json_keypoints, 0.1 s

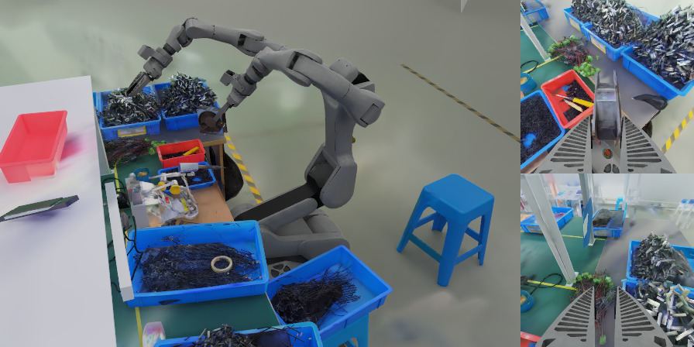R 778 -483 261, 76 13 -64, 17 -99 0, 34. L 437 -270 189, 46 -40 -79, -66 -75 0, 51. Camera 886 1480 1111, -28 -77 -56, -94 34 0
{"right": {"points": [686.5, -498.3, 336.9, 773.2, -456.4, 260.5, 782.3, -509.2, 260.6]}, "left": {"points": [382.4, -221.2, 284.0, 413.6, -296.2, 188.8, 460.4, -243.1, 188.7]}}

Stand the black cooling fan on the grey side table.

{"right": {"points": [686.6, -498.1, 337.2, 773.3, -456.2, 260.7, 782.3, -508.9, 260.7]}, "left": {"points": [387.3, -236.3, 284.2, 431.2, -296.6, 189.0, 451.4, -274.4, 189.0]}}
